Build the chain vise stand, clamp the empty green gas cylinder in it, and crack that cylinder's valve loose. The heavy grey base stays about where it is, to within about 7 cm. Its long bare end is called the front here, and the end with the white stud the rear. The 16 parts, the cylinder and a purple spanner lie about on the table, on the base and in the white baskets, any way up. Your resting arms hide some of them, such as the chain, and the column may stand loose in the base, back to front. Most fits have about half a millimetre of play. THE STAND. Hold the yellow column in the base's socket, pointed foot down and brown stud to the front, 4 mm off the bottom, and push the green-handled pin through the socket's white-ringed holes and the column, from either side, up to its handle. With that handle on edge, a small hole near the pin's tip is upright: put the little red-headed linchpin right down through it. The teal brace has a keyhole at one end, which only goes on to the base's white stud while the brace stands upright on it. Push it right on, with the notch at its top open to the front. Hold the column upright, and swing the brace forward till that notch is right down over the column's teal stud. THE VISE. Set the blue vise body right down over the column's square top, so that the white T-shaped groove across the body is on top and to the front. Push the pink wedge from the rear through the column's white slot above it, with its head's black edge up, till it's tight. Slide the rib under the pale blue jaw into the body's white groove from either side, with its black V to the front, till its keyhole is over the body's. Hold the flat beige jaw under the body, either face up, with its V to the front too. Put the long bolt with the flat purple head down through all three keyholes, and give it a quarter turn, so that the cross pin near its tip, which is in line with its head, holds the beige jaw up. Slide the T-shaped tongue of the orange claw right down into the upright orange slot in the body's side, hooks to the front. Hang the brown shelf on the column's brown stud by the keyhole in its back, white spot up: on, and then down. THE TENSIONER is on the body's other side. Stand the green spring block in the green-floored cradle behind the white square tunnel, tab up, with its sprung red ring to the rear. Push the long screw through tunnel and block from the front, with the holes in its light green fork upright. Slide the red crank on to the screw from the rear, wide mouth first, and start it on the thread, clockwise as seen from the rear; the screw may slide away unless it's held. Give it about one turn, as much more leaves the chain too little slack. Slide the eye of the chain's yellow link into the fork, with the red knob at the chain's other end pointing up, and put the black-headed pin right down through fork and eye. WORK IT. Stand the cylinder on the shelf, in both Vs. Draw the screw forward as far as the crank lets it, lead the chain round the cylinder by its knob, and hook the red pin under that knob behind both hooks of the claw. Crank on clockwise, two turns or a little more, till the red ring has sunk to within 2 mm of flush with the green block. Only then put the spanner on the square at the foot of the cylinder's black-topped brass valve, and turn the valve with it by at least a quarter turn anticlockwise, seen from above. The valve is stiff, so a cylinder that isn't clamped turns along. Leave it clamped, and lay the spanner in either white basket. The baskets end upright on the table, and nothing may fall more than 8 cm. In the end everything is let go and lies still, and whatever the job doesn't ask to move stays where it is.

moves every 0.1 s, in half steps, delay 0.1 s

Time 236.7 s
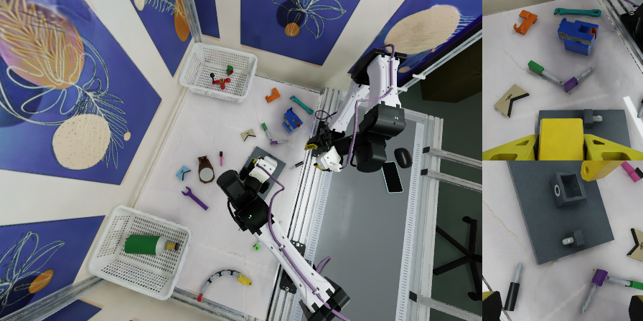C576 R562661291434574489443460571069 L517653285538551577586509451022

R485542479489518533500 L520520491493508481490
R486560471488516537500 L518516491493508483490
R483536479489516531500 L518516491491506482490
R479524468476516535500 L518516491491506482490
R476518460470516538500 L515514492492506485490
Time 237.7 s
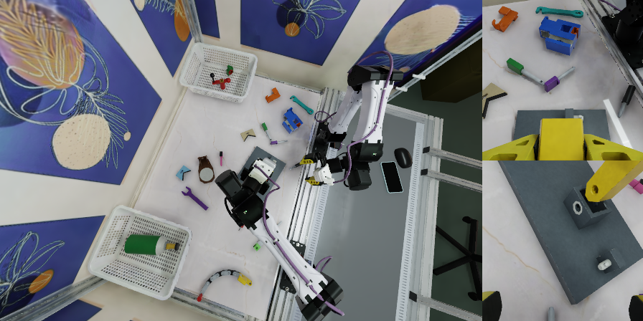C576 R561681281417554488461459582069 L520657283546550573585500447022

R481494481471512528500 L498494502
R483496483473512526500 L498494502
R485492490480508523500 L500496502
R487488494478508521500
R487490494478510523500
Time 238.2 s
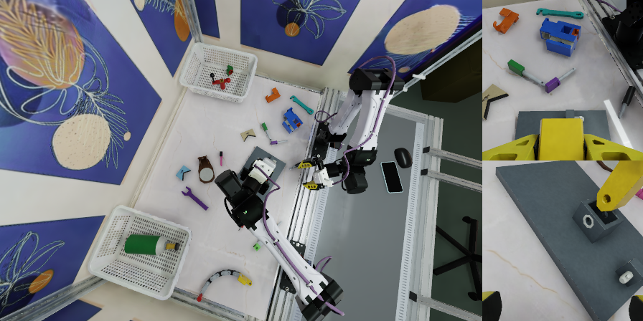C576 R560684276412545484467467589069 L519656283546549574585500447022

R487494496478510523500
R486494498480510521500
R488490500478510521500
R488488498476512520500
R489488502481510519500
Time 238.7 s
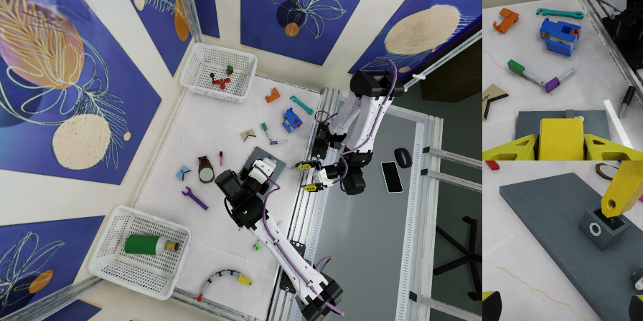C576 R559686274409537482472475593069 L519656283546549574585500447022

R491486507487510516500
R490482509492508513500
R492484509496506512500
R492484511498506512500
R492486511500506510500
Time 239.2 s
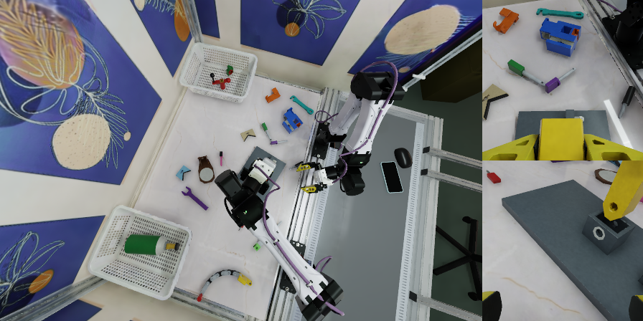C576 R558686273408533481474481595069 L519656283546549574585500447022

R494488511500506510500
R496492510501504506500
R497496508
R499500506
R499502504
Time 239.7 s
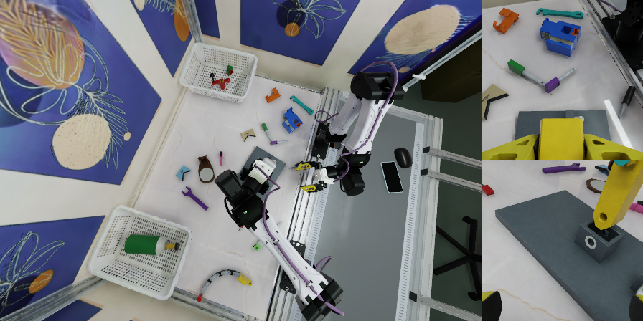C576 R557684274406529483478481596069 L519656283546549574585500447022

hold
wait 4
L498508498
L498514498
L500516498500498500490
L500510498
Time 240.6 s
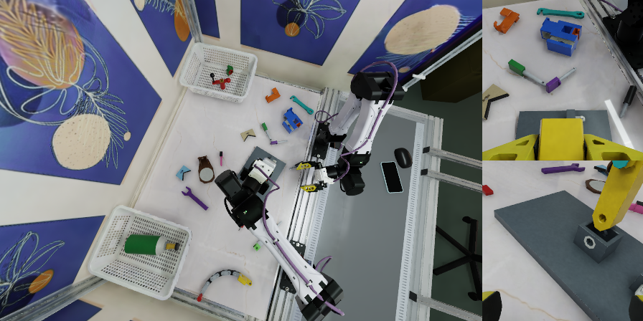C576 R557684275406528484478481596069 L519657283546549574585500447022

hold
hold
hold
hold
hold
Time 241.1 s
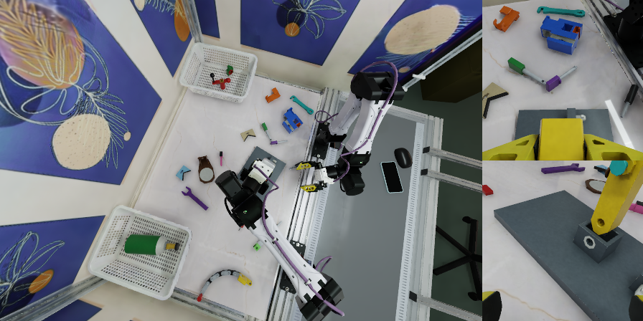C576 R557684275406528484478481596069 L519658284546549574585500447022

hold
hold
hold
hold
hold
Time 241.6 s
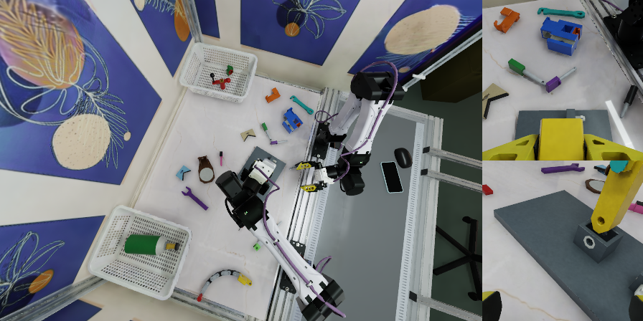C576 R557684275406529484478481596069 L519658283546549574585501447022

hold
hold
hold
hold
L498494500
L498486502
L498492502
L498498502
L498502502
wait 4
L498504500
L498506500
L498508502
L498510502
L498514500
L498516500
L498512500
L498508500
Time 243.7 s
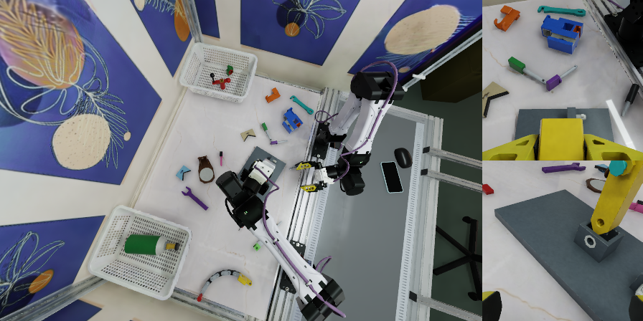C576 R558684275406529483477481596069 L519659283545549574585501447022

L498506500
L498506500
L498506500
L498506500
L498506500
L498504500
L498504500
L498504500
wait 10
L502508502
L502514502
L502512502
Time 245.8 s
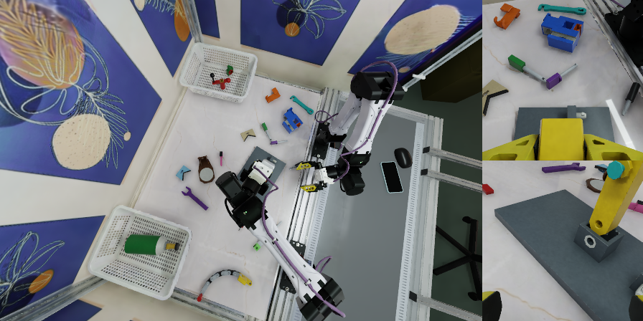C576 R558684275406529483477481595070 L519660283545549574585501448022

L500514502
L502514502
L502512502
L500514502
L500514502
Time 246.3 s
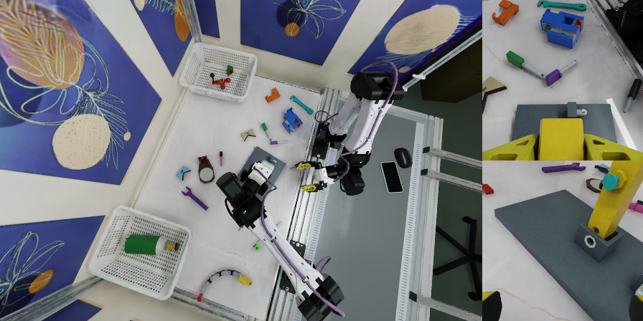C576 R558684275406529483477481595070 L519663283545549574585501448022

L502512502
L502512502
L502514502
L500512502
L500506502
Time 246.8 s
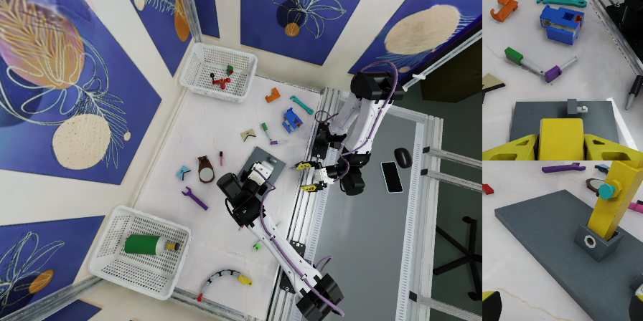C576 R558684275406529483477481595070 L519666283545549574585501448022

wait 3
L502498502
L502498502502500498490
hold
hold
L502496502
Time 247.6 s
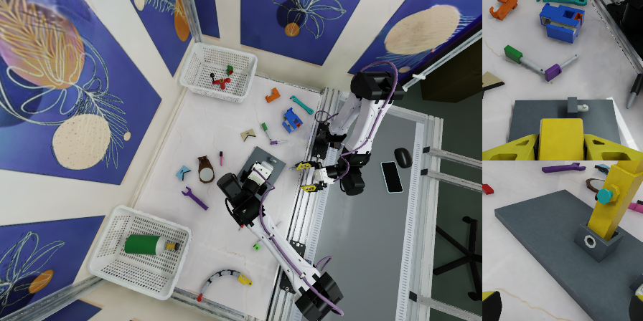C576 R558684275406529483477481595070 L519667283545549574585501448022

L502496502
L502496502
L502496502
L502496502
L502496502
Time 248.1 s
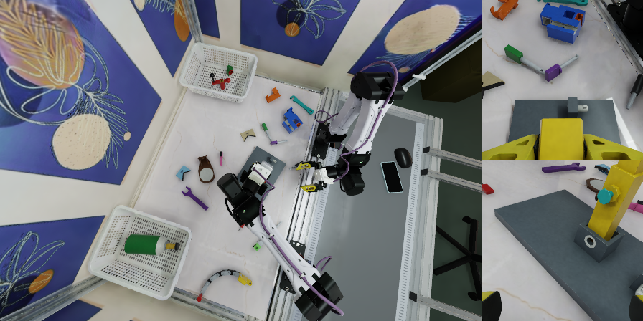C576 R558684275406529483477481595070 L519667283545549574585500448022

L502496502
L502496500
hold
hold
hold
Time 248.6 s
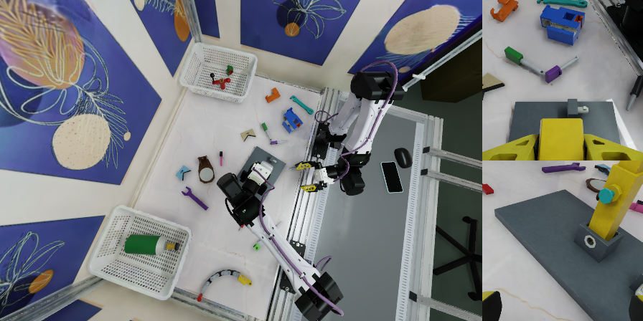C576 R558684275406529483477481595070 L519667283546548575585500448022

hold
R494498511497504493500
R489496520492508489500
R482494536485516477500
R476492547481522470500
R477494555478526464500
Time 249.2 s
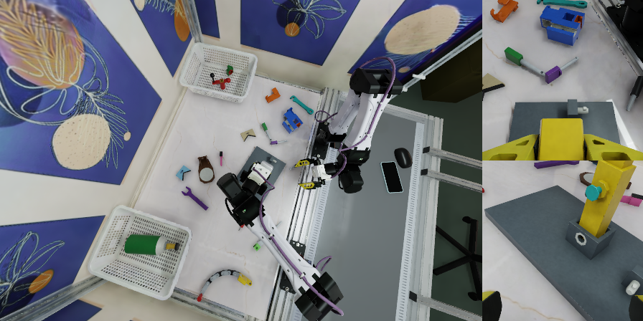C576 R555683279407533487481485597070 L519666283546548575585500448022

R479494553476528462500
R481498556476530460469
R483502556477530458469
R485504554477528458484
R488504551475526457500
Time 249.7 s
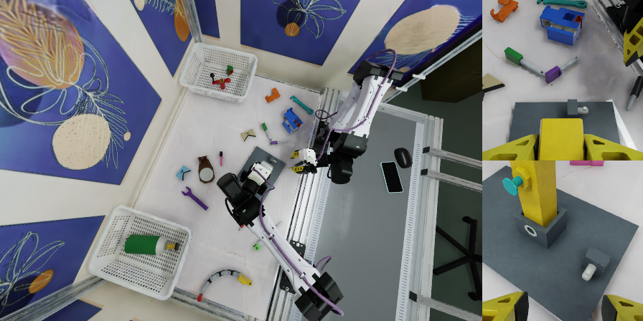C576 R549682292415552501501500600039 L519666283546548575585500448022

R486506546473526457500
R485506542473524457500
R481504540472522459500
R480502535470518459500
R476500535468516460500
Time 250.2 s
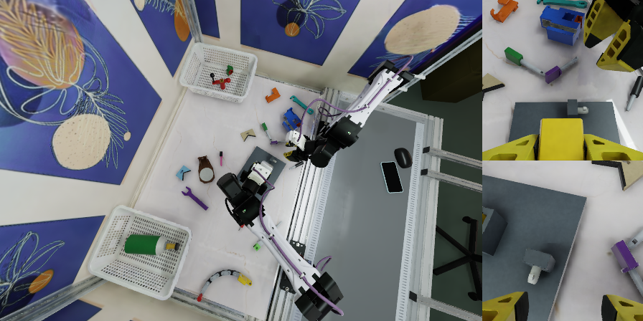C576 R544684307432572512528511595039 L519666283546548575585500448022

R473498530468514462500
R471502528468512462500
R470506525468510462500
R471510526468512462500
R473510526468512462500
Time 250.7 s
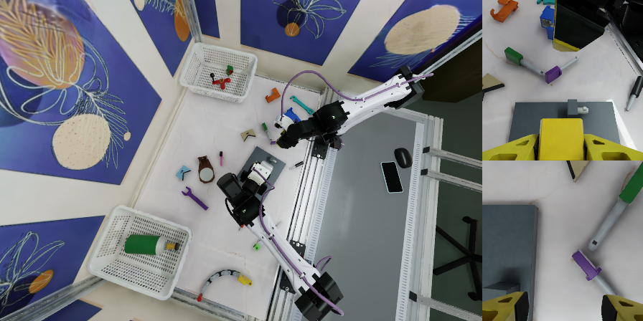C576 R539686321453588511551517584039 L519666283546548575585500448022

R473506526467514466500
R473506526467516466500
R475510526467518464500
R477510527465520464500
R477512529465522464500
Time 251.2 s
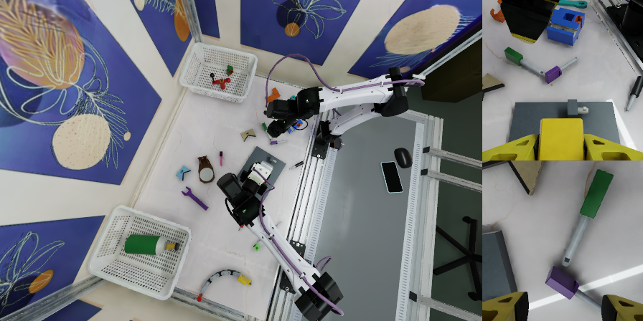C576 R534688332476597503569514571039 L519666283546548575585500448022

R479514531465524464500
R479516531468524462500
R481516529467522464500
R487512516472516471500
R494512509476514476500
